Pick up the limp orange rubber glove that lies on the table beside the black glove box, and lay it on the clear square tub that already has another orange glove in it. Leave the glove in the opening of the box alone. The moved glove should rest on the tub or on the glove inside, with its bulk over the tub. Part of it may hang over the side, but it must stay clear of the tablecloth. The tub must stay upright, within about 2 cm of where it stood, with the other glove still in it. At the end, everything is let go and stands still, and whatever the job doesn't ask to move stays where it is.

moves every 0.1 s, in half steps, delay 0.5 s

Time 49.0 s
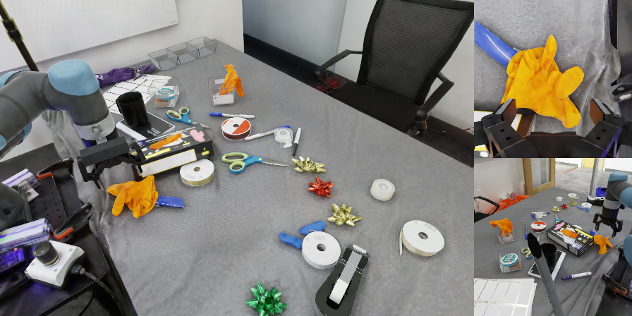C543 R415636380500600500412499452085

R504532499
R504532499
R504534499
R502532499
R501532497
R501530497
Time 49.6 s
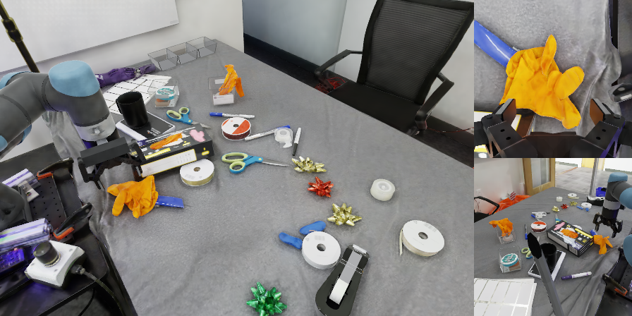C543 R415637380500600500412499452085

R501528497
R501526497
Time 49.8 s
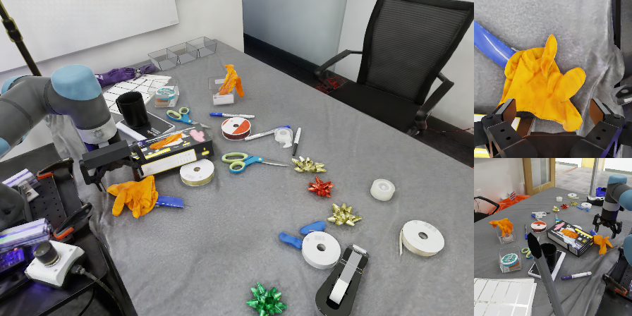C543 R416639380500600500412500452085

R501524497
R501522497
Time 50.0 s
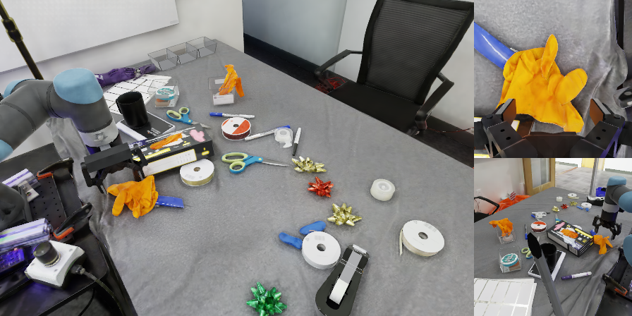C543 R416641380500600500412500452085

R501520497
R501516497
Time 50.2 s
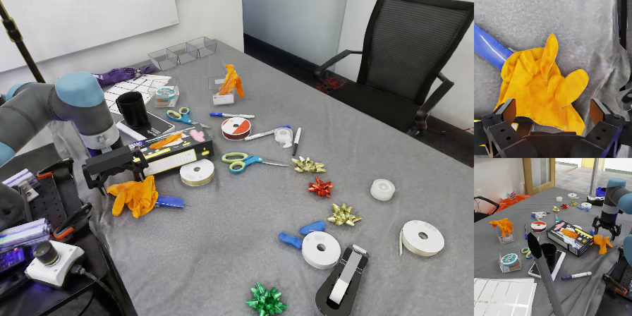C543 R416643380500600500412500452085

R501514497
R501514497
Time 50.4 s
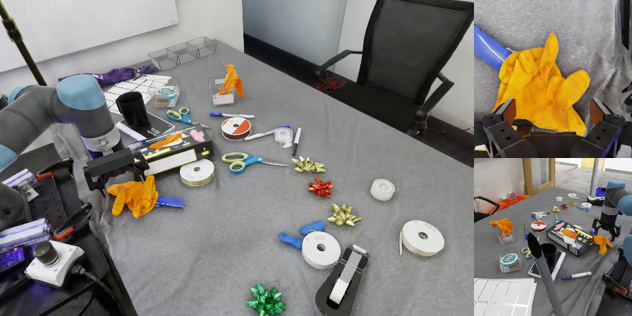C543 R416644380500600500413500452085

R503512497
R503512497
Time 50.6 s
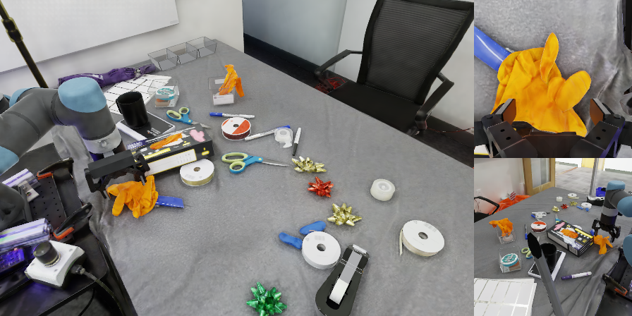C543 R416646380500600500413500452085

R503510497
R501510497
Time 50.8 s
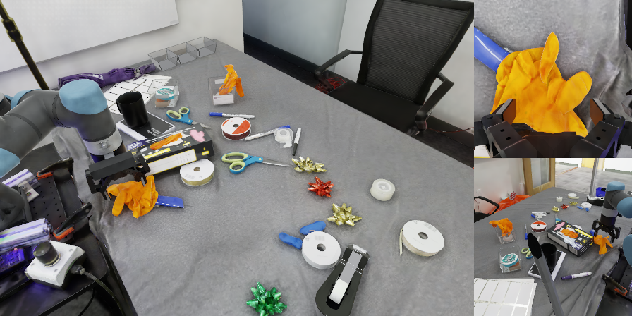C543 R416647380500600500413500452085

R501510497
R501510497
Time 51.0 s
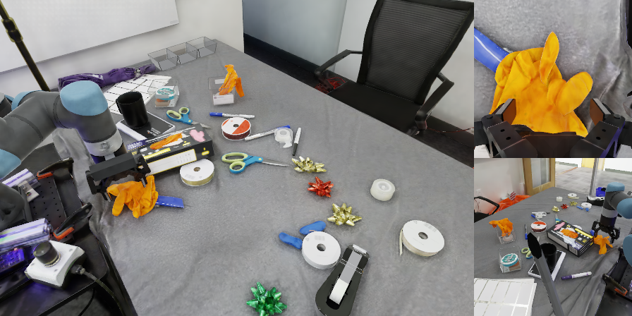C543 R416647380500600500413500452085

R501510497
R501510497
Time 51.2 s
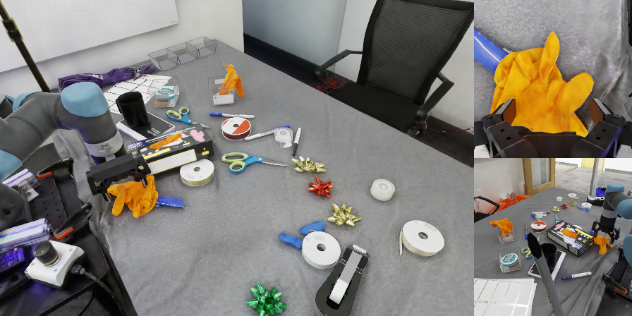C543 R416648380500600500413500452085

R501510497
R501508497
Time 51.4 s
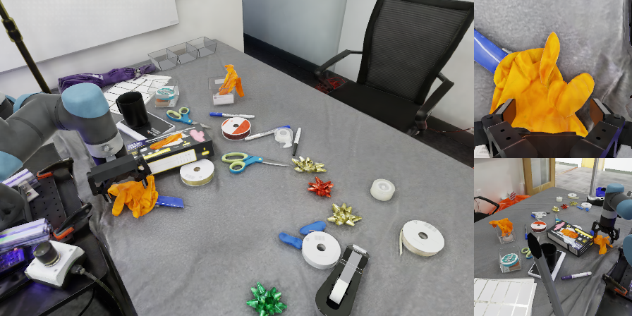C543 R416649380500600500413500452085

R501508497
R501508497
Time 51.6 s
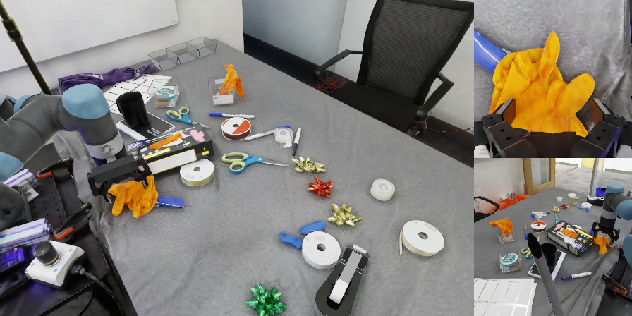C543 R416649379500600500413500452085

R501508497
R501506497
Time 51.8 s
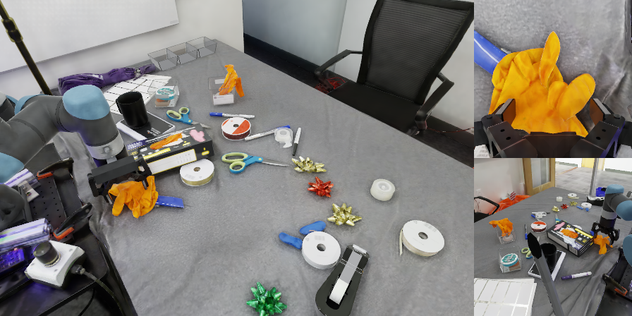C543 R416650379500600500413500452085

R501504497
R501502497
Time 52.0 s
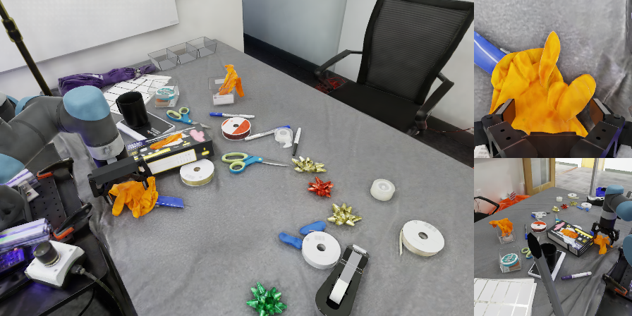C543 R416650379500600500413500452085

hold
hold
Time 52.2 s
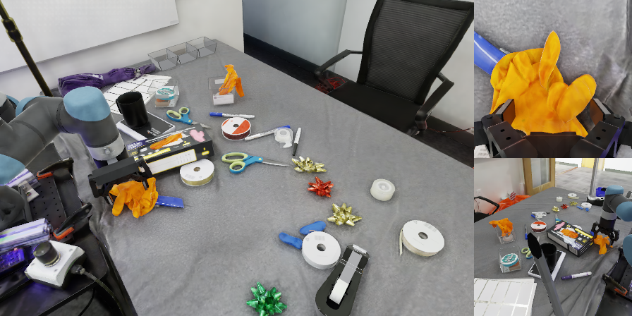C543 R416650379500600500413500452085

R501500497502502499460
R501498497502502499460
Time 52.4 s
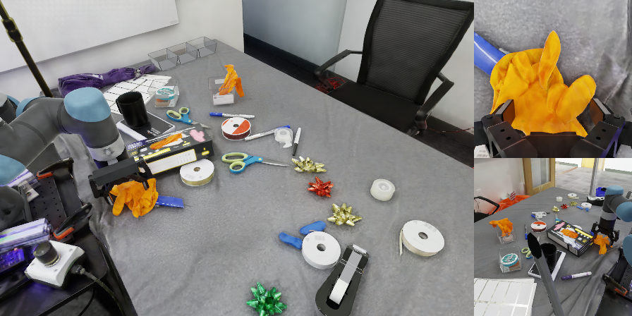C543 R416651379500600500413500452085

R500496500500500500460
R500494500
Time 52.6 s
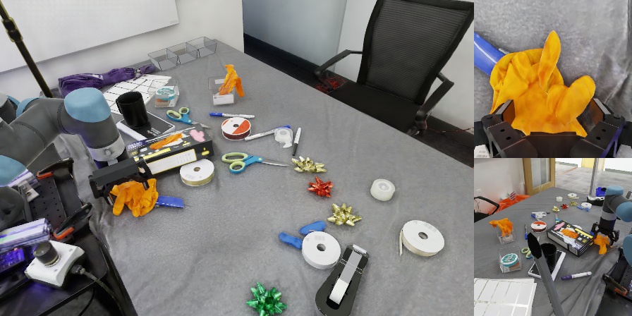C543 R416651379500600500412500452085

R500492500500500500460
R500492500500500500463
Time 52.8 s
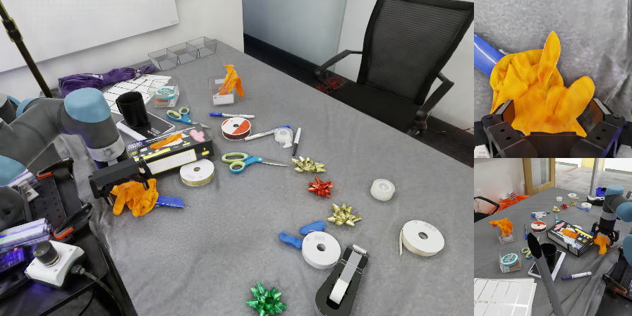C543 R416651379500600500412500452085

R501490502500500500476
R501490502500500500476
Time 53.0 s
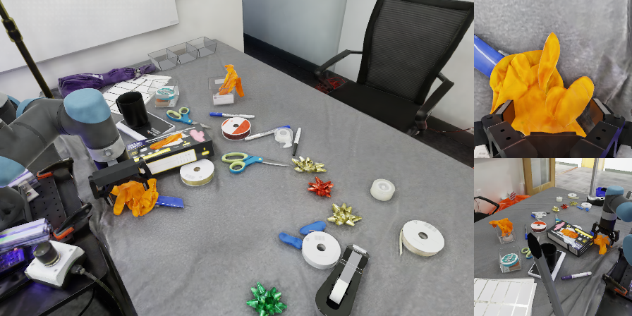C543 R416651379500600500412500452073

R501492502500500500485
R499488503500500500489
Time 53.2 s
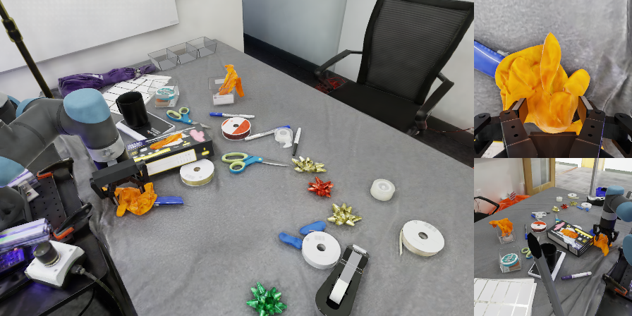C543 R416651379500600500412500452045

R501492502500500500490
R501492502500500500490
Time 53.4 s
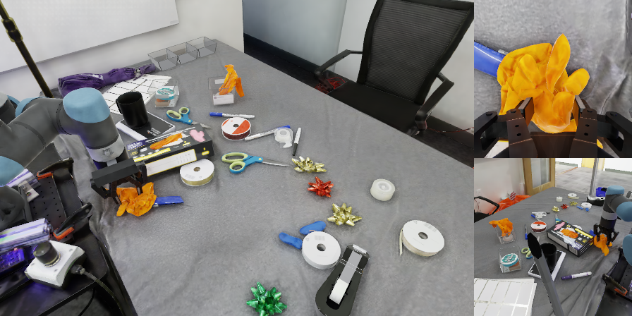C543 R416650379500600500412500452036

R501494502
R500496500
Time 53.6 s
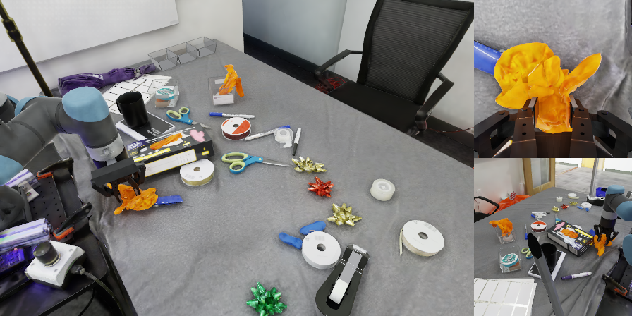C543 R416650379500600500412500452031

hold
hold
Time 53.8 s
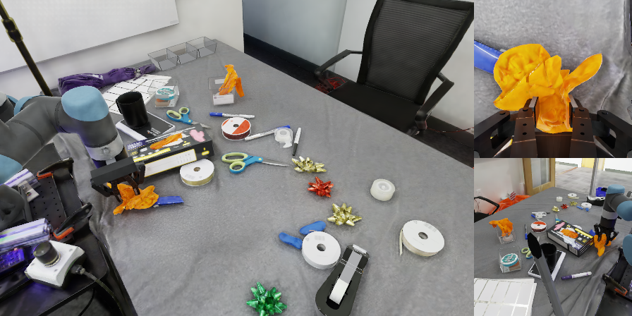C543 R416649379500600500412500452030

hold
hold
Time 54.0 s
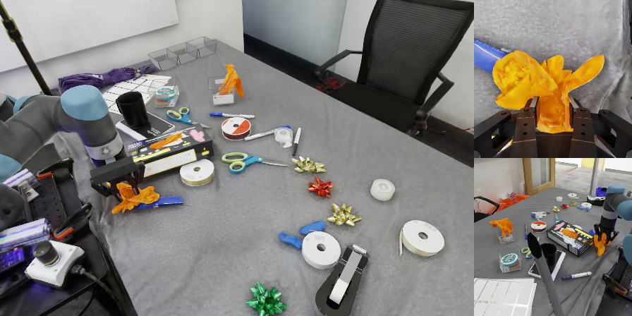C543 R416649379500600500412500452029

hold
hold
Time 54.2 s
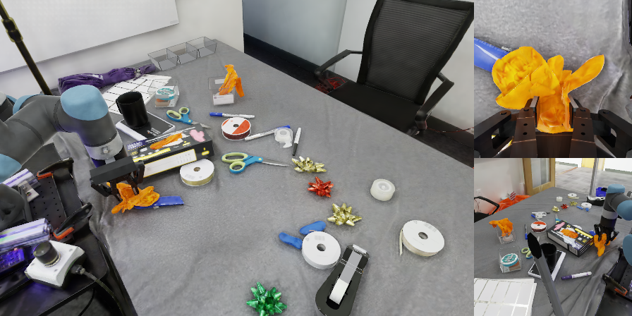C543 R416649379500600500412500452029

hold
R503480501
R503460501
R503430501
R501404502
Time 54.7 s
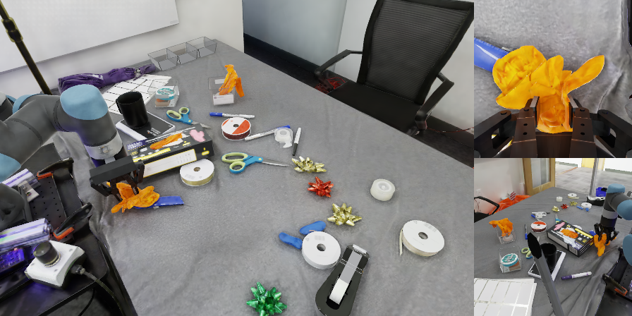C543 R416649379500600500412500452029

R500378500
R500358500
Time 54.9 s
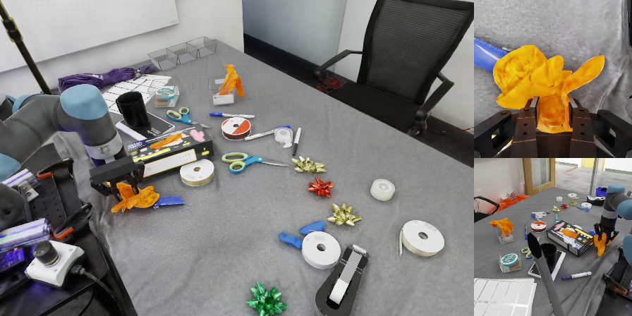C543 R416648379500600500412500452029

R498352501
R498352501
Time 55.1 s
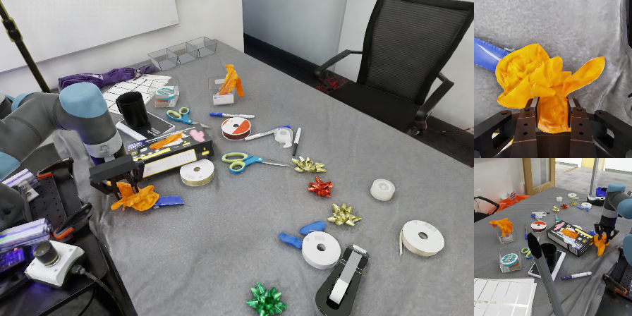C543 R416646379500600500412500452028

R498368501
R498384501
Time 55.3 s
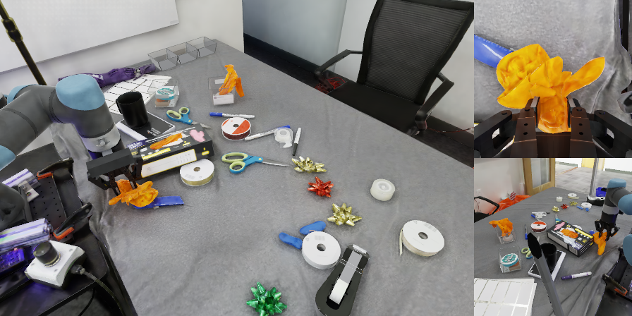C543 R416640379500600500412500452028

R498408501
R498428501
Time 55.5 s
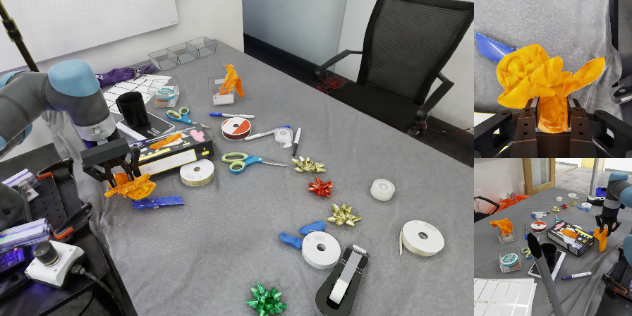C543 R416631379500600500412500452028

R498452501
R500470500
